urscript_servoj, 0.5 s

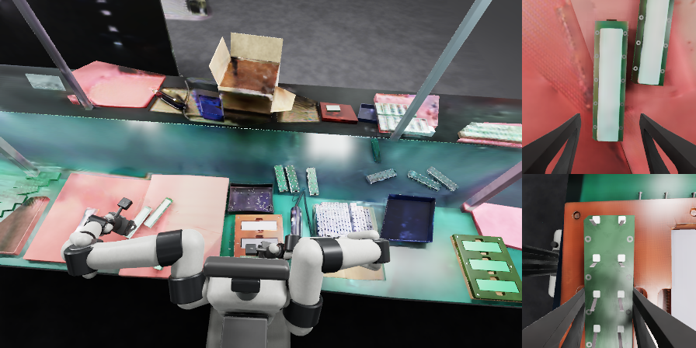R joints -44 56 -95 -124 15 29 -20, 188 -26 49, -12 50 -86, 99 8 -10, 43. L joints -31 92 -60 -82 57 9 -33, 306 553 94, 36 -13 -92, -35 -93 0, 62. Camera -154 -23 1235, 56 0 -83, 4 -100 3
servoj([-0.7764, 0.9843, -1.6540, -2.1627, 0.2604, 0.5116, -0.3474]) # right
rq_move(132) # right
servoj([-0.5375, 1.6053, -1.0451, -1.4254, 0.9960, 0.1490, -0.5747]) # left
rq_move(81) # left

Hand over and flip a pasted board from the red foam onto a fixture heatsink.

servoj([-0.7786, 0.9925, -1.6518, -2.1505, 0.2565, 0.4938, -0.3611]) # right
rq_move(162) # right
servoj([-0.5323, 1.6085, -1.0514, -1.4278, 0.9983, 0.1351, -0.5677]) # left
rq_move(79) # left
